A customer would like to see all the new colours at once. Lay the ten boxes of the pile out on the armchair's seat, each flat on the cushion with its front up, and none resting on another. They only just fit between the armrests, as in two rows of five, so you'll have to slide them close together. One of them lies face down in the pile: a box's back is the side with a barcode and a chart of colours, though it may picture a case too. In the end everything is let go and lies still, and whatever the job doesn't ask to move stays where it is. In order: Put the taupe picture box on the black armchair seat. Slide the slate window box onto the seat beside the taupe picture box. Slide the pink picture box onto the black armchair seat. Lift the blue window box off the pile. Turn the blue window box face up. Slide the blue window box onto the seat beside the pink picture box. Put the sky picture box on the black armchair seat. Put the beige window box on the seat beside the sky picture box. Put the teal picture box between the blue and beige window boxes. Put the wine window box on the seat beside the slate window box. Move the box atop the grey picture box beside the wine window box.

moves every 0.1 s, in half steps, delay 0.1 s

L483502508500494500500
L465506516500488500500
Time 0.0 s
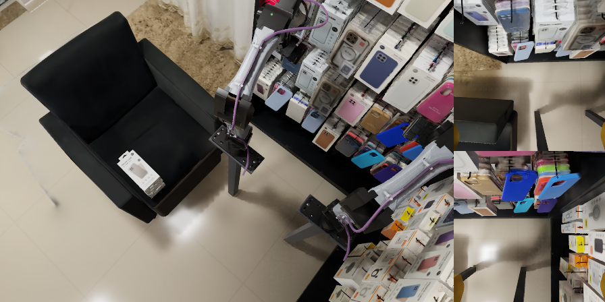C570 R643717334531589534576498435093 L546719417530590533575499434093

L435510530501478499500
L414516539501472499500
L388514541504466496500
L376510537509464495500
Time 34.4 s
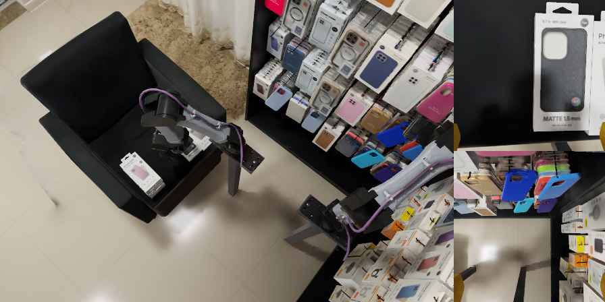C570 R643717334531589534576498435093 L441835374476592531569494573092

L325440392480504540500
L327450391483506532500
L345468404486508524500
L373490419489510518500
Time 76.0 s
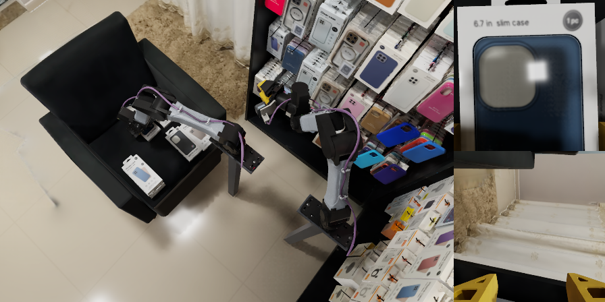C570 R531775413427529562478404518044 L396862416477588542569485571085

hold
hold
hold
L501502499500500500514
L501502499500500500509
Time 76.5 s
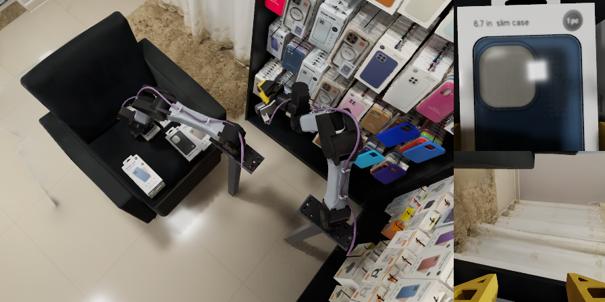C570 R531775413427529562478404518044 L396862416477588542569485571085

L506502503502500496500
L514502506502500493500
L525504512505500487494
L536506518508500482494
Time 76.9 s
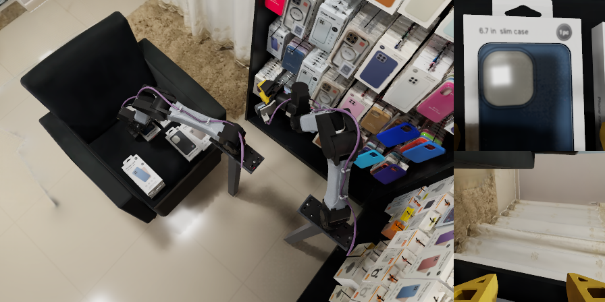C570 R531775413427529562478404519044 L395862417477587543569484570091

L546506523506500478491
L556508530505502473494
L562510538502504476491
L564510542501504477494
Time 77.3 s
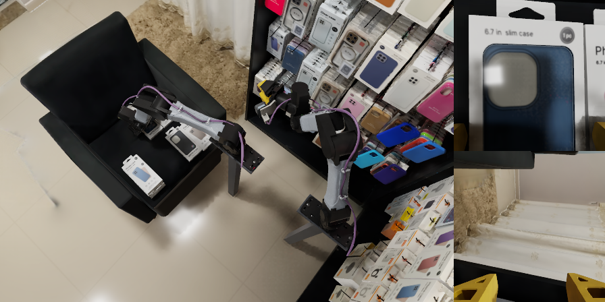C570 R531775413427529562478404519044 L398862420481587546569479569080

L557510537498504480494
L551510529498502480500
L543510514496500481500
L535510508496498484500
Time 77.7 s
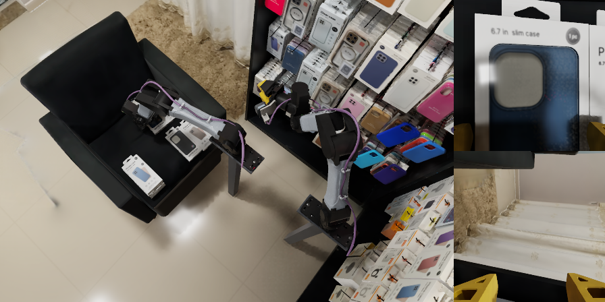C570 R531775413427529562478404519044 L403862426485587547570475567074

L530510502495498486500
L528510501496500487500
L527510500496500487500
L527510497496500487500
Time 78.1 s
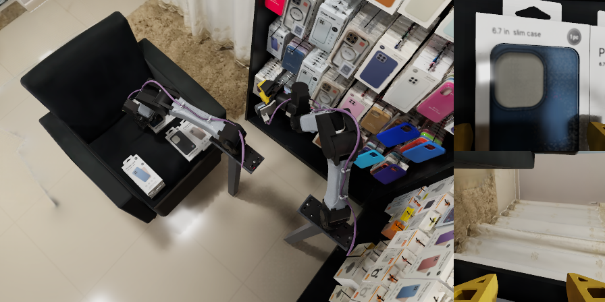C570 R531775413427529562478404519044 L404862427486587547569474567074

L527510497496500487500
L527510497496500487500
L526508498496500490500
L521508499497500491500
L516506499497500494500
L509504497
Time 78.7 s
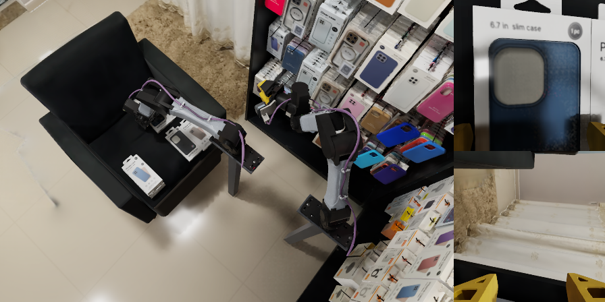C570 R531775413427529562478404519044 L406862427489588547568473568074

L504502496
L502502496
hold
hold
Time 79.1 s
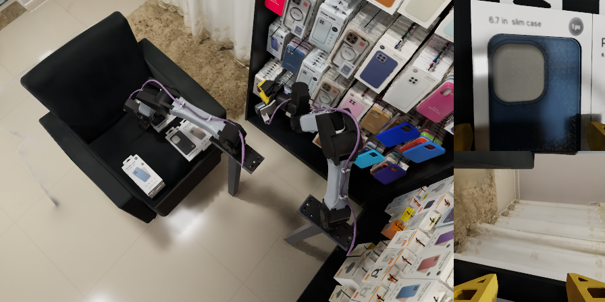C570 R531775413427529562478404518044 L407863427490588546568472568074

hold
hold
L502502496
L502502496
L502502496
L502502496
L502502496
L503502497
L503502497
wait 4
L487486504503500503500
L478474509503500506500
L461446520505500512500
L444420531508500517500
L413388524511496523519
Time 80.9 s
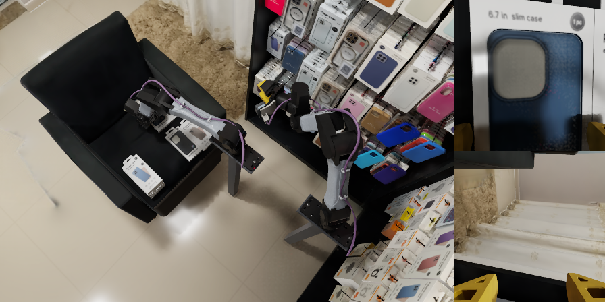C570 R531775413427529562478404518045 L407863427491588546568472568074

L385356517515492530519
L390346482504492540511
L410352442493494545500
L440378403479496547500
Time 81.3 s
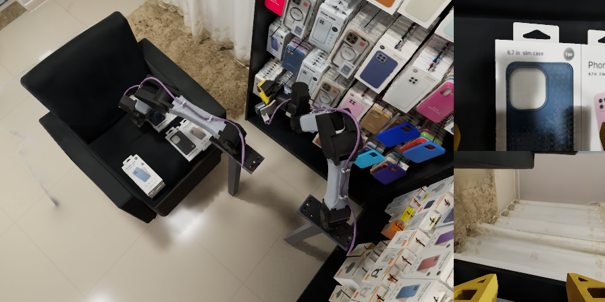C570 R531775413427529562478404518045 L402853425485587546568475569092

L452400389468500551500
L457412384467502553500
L453410385467504555500
L445410382476504553500
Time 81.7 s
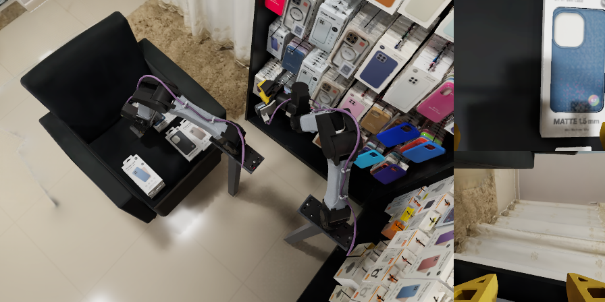C570 R531775413427529562478404518045 L407846406477592532568492572092

L440412380483504549500
L439418379491504544500
L446426378494506538500
L453430379497508535500
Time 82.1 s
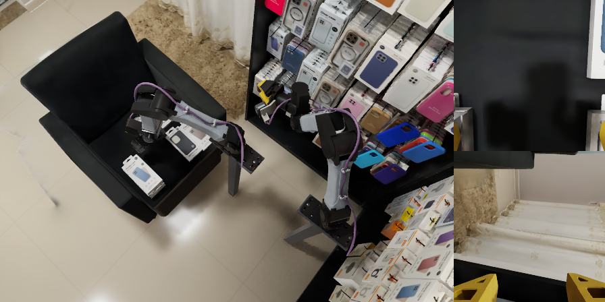C570 R531775413427529562478404518045 L410843384469592523568504574092

L460432384500512533500
L463432387502514531500
L463434387500514530500
L458450405499514528500
